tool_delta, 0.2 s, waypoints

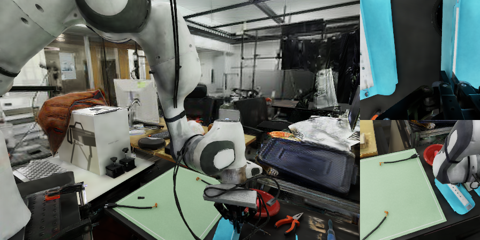R 169 471 506, 11 99 -7, -88 13 45, 7. Camera 552, 0 23 97, 100 2 0

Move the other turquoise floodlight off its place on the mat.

R497491512501499499494
